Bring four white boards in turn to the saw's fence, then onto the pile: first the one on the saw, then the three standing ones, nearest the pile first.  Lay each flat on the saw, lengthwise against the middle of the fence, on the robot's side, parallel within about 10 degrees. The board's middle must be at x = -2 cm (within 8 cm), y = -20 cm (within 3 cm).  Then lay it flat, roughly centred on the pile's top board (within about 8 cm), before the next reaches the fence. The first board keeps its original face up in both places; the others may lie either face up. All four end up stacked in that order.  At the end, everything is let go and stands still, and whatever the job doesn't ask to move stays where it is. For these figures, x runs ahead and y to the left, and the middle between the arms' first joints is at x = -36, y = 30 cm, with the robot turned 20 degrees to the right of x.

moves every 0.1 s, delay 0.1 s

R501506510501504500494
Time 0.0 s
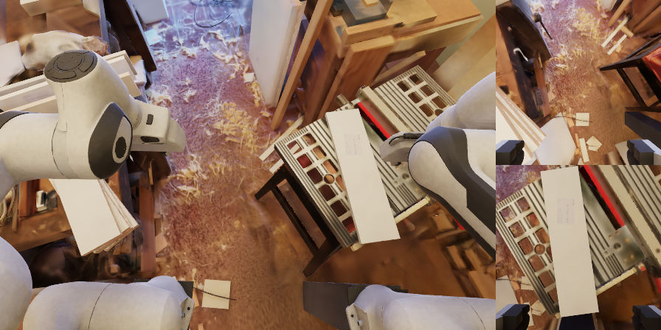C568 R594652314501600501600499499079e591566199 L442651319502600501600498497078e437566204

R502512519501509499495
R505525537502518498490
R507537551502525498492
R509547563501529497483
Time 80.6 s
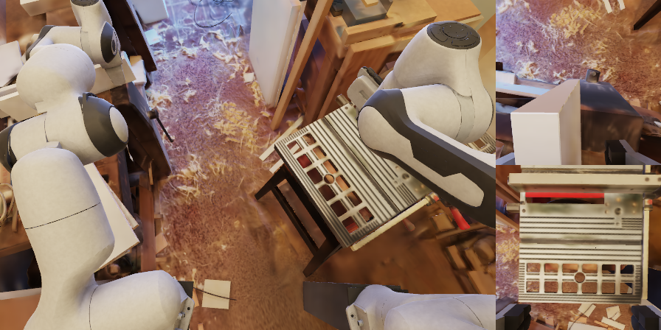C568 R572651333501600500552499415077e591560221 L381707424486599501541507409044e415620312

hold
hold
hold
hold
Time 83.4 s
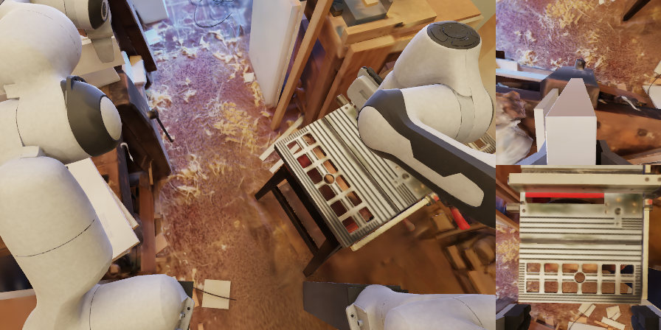C568 R572651333501600500552499415077e591560221 L386672416476597494541505409015e423597304

L496483489499499508490
L495487492499499508490
L495486493499499508490
L494484494500499508490
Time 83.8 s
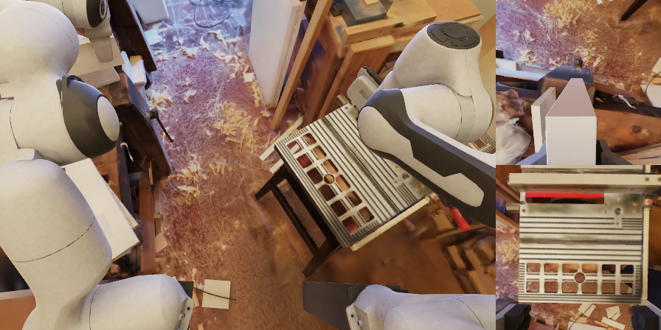C568 R572651333501600500552499415077e591560221 L387671414475597493541504409015e423595302

L496484495500499507490
L497487495500499504490
L499492496
L499498497
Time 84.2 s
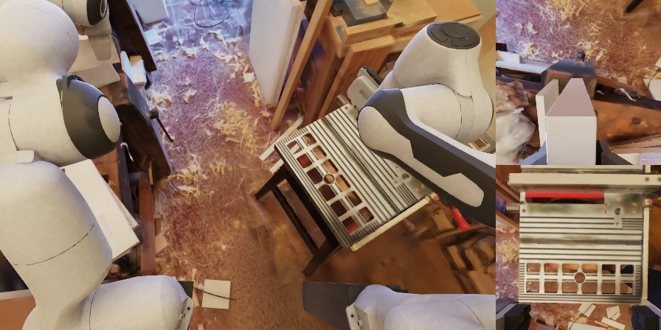C568 R572651333501600500552499415077e591560221 L386667413470595493541507409015e425593301

L499503499
L499505501
L500504502
L500502503
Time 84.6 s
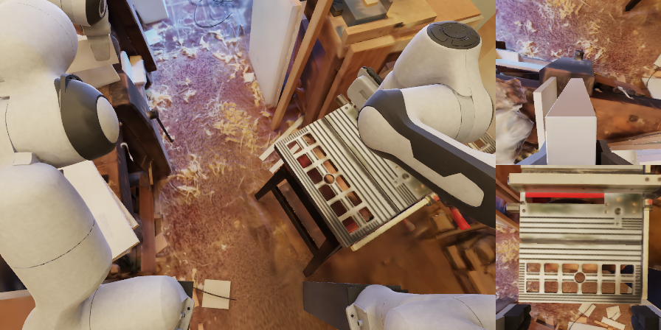C568 R572651333501600500552499415077e591560221 L386667412470595492542506409015e425592300

L500501504
L500501504
L500501504
L500501504
L500501504
L505501501499499499490
L510500497497498497490
L522500490493496494490
L532499484490493490490
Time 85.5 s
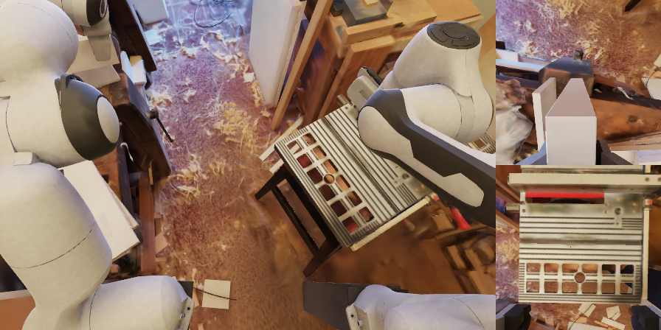C568 R572651333501600500552499415077e591560221 L386667411470595491542505409015e425592300

L544497478486490486490
L551495474484489483490
L556495471483488482490
L558495471482487481490
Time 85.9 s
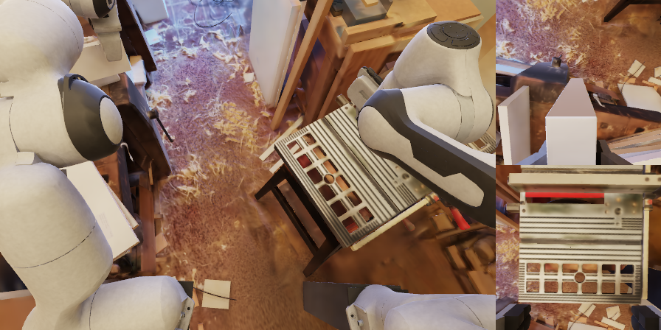C568 R572651333501600500552499415077e591560221 L398666404481595477549489414015e426592301

L559496470482487480490
L559496470481486480490
L559496470481486480490
L560496470481486480490
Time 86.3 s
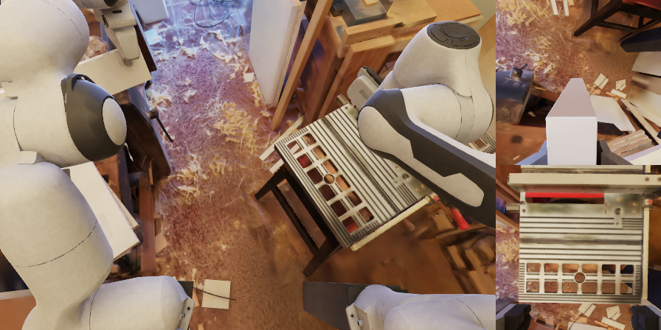C568 R572651333501600500552499415077e591560221 L414665395500591459556466424015e428592301

L561496471481486480490
L561495472481486479490
L563496475482485479490
L564496477482484479490
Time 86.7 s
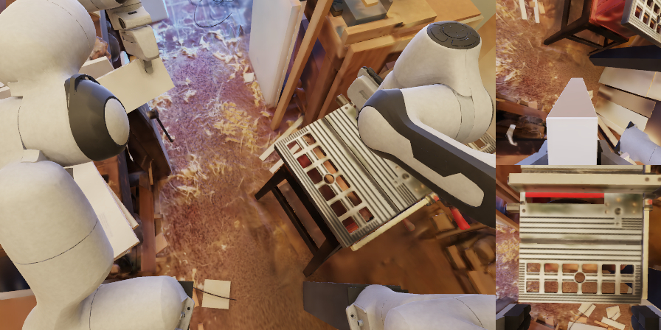C568 R572651333501600500552499415077e591560221 L431665387520581445557445439015e428593302

L566499481483482479490
L568501484484481478490
L570503489485480478490
L572505494486479478490
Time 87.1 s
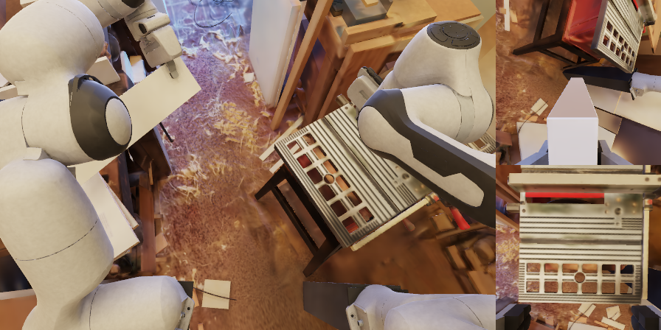C568 R572651333501600500552499415077e591560221 L449666384542568440554428456015e429595303

L574507500487478479490
L576508504487477479490
L576509507488476480490
L576509509488475480490
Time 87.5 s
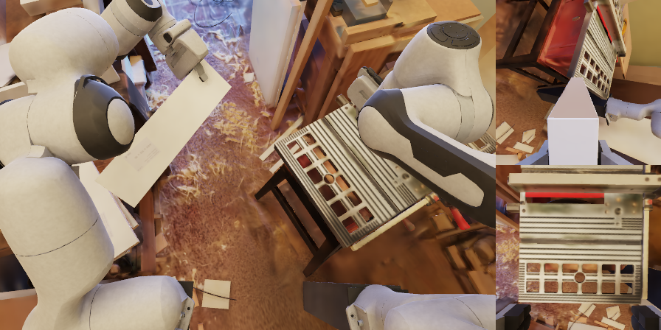C568 R572651333501600500552499415077e591560221 L470671385563554445547416472015e429597305

L576508509488475481490
L576508509488475481490
L575508509489475483490
L574508510490474485490
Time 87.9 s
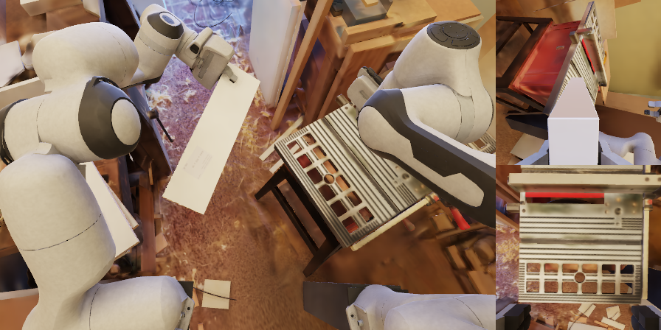C568 R572651333501600500552499415077e591560221 L491677388581540458538408486015e431600307

L573509510491474487490
L571509510491474488490
L570510509492474490490
L568512510494474490490
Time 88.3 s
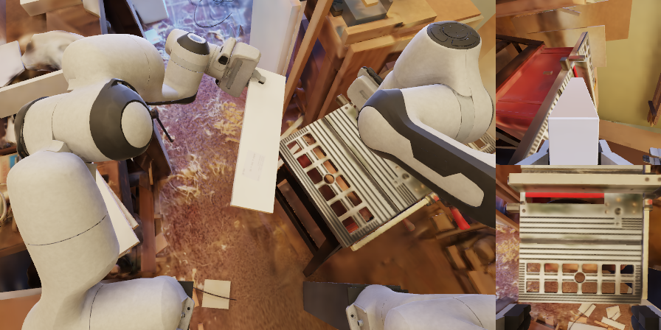C568 R572651333501600500552499415077e591560221 L513683392592532477532405497015e436601308

L567514510495474491490
L566515510495474492490
L565516511495474492490e528518506
L565516511496474492490
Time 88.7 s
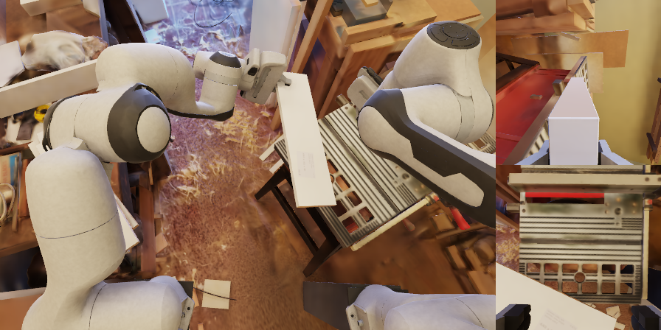C568 R572651333501600500552499415077e591560221 L533690395596528499528404504015e444605309

L564516513496474492490
L564516516496475493490
L560517517496476492490
L555518519496478492490
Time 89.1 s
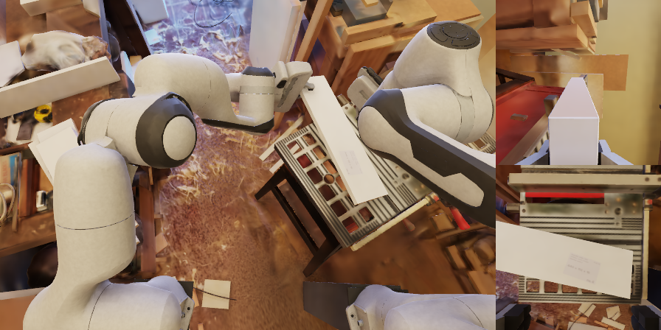C568 R572651333501600500552499415077e591560221 L552696396594527520526404509015e454611311

L547518517496481492490
L540518516496483492490
L533516515497485492490
L528515513497487492490
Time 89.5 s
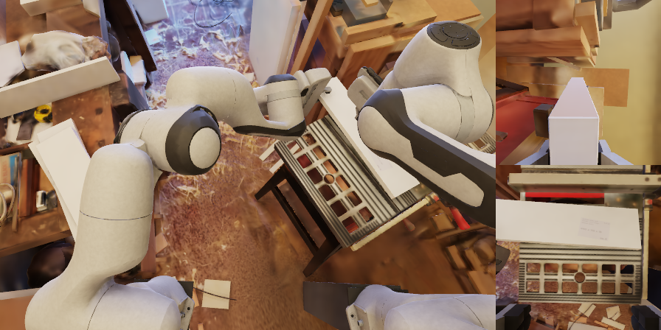C568 R572651333501600500552499415077e591560221 L567702397591525533522403512015e464621312

L522512513497488493490
L518510512497489494490
L514508512497489494490
L512506511497490495490
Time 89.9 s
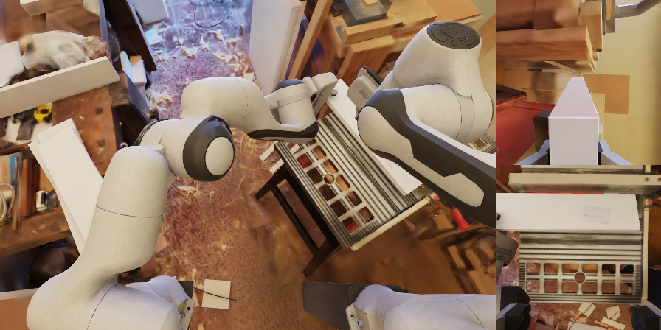C568 R572651333501600500552499415077e591560221 L573707399589523539520403512015e469629312

L509505510498491496490
L507505509499492497490
L506504507499493497490
L505504506499494498490
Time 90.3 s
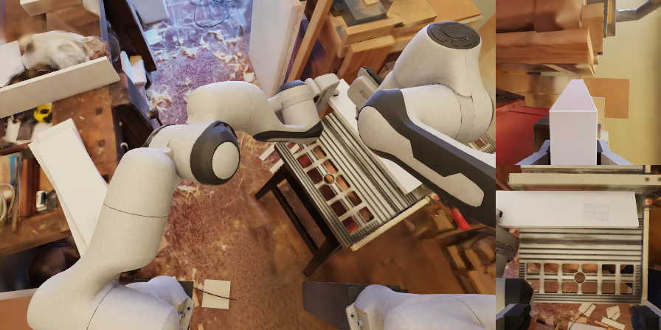C568 R572651333501600500552499415077e591560221 L575709401588522541519402511015e471633311

L504504505498494498490
L503503504498494498490
L503502504498495498540
L503502503498495498540
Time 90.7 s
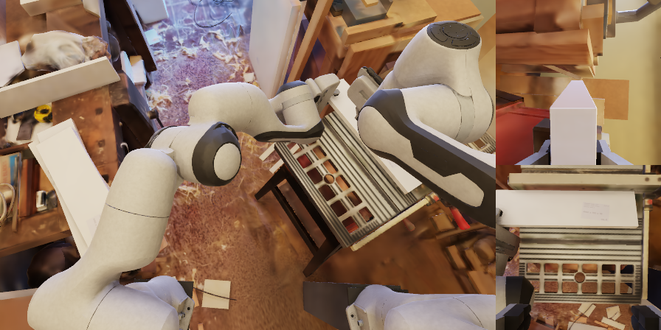C568 R572651333501600500552499415077e591560221 L575710401588522542518402511017e472634311

L503503503498495498540
L502503502499496498524
L501503501499497499505
L499504499
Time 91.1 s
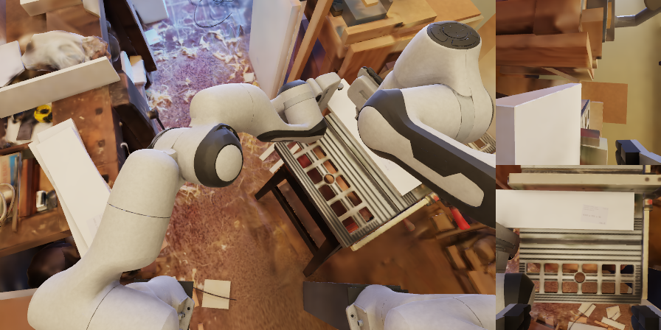C568 R572651333501600500552499415077e591560221 L576709402587520545517402513062e473635311

L499504498
L499504498
L499503498
L497502499500502499500
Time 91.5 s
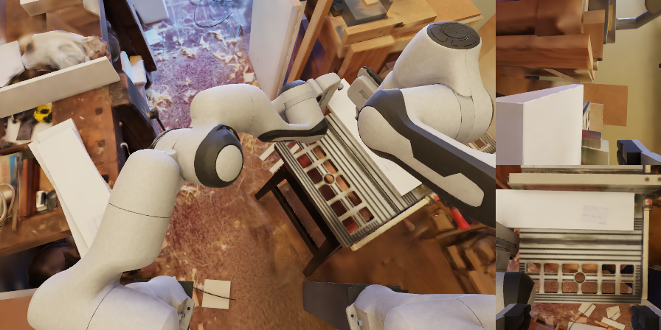C568 R572651333501600500552499415077e591560221 L576710402586521546516402514063e473636311

L494500499501505498500
L490499499502509497500
L486499498503513496500
L482500496502516495500
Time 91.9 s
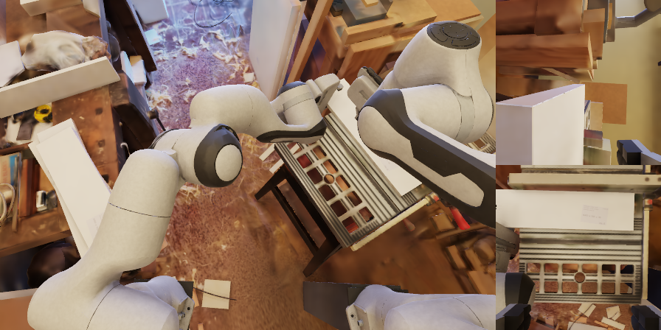C568 R572651333501600500552499415077e591560221 L575710402588519544516402511063e472636311

L479501494501518495500
L481502492500517496500
L484501490499515497500
L490501489498512498500
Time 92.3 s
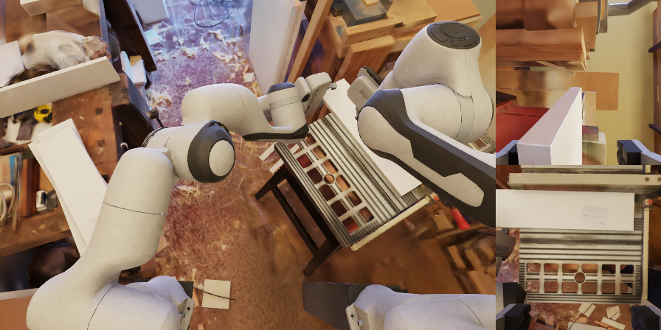C568 R572651333501600500552499415077e591560221 L571711404593512534511401505063e468637313

L494500489498509499500
L496500490497507500500
L497500490497507501500
L496500491497506501500
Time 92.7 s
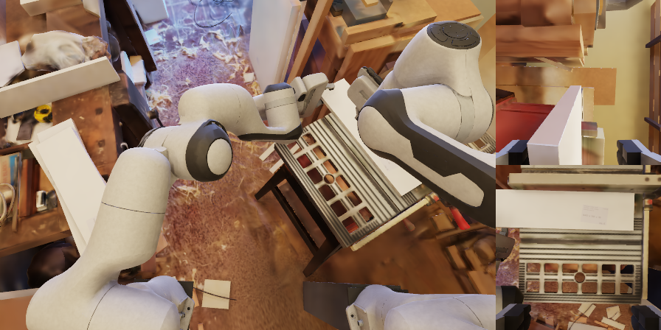C568 R572651333501600500552499415077e591560221 L570711403595511531510401504063e467637313

L496500491497506501500
L496500492498505501500
L496498494498504501500
L496497497
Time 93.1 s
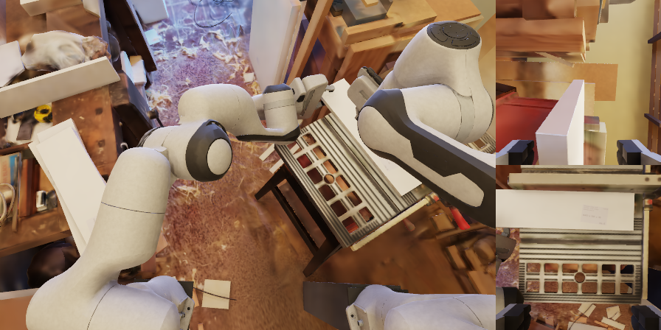C568 R572651333501600500552499415077e591560221 L570712402596511527510401505063e466637313

L497495498
L499496499
L500498499
hold
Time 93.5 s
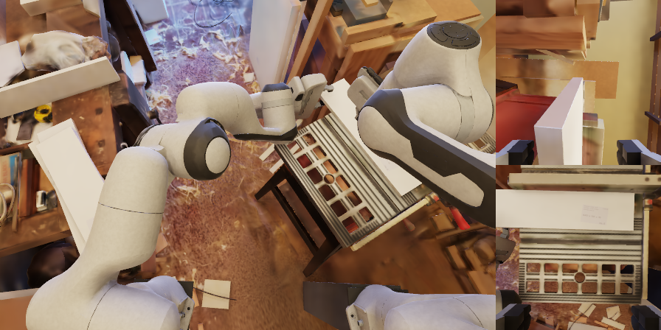C568 R572651333501600500552499415077e591560221 L569710401596512525511401506063e466635314

hold
L501502501
L501501502
L501501502
L501501502
L501501502
L501501502
L501501502
L501501502500499500460
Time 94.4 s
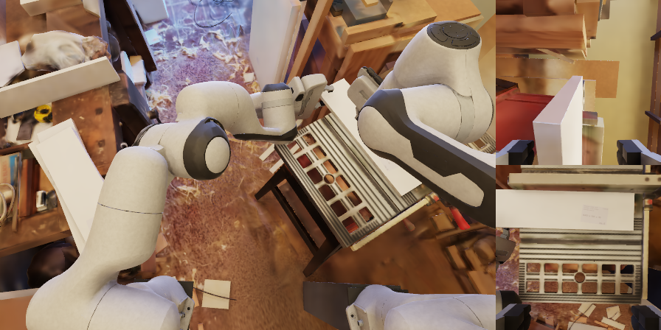C568 R572651333501600500552499415077e591560221 L569710401596512525511401506063e466634314

L501501502500499500460
L501501502500499500460
L502499502501499499472
L503498502501499499484
